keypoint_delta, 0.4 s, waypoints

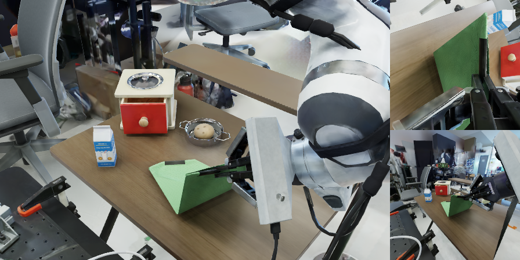R 49 424 490, -66 57 49, -14 -73 67, 7. Camera 568, 0 57 82, 100 0 0

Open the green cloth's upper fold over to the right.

R506501502496491506498501496
